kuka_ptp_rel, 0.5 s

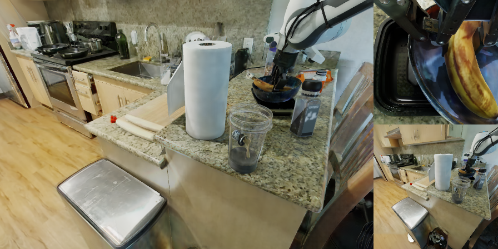R joints -3 15 -8 -108 -2 135 -55, 652 -138 75, 17 -12 -98, 68 -70 20, 32. Camera 259 585 378, 69 -50 -52, -60 -80 -2

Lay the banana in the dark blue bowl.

PTP_REL {A1 -0.05, A2 -0.23, A3 0.04, A4 -0.34, A5 0.05, A6 0.10, A7 -0.20}
GRIP(31.7)
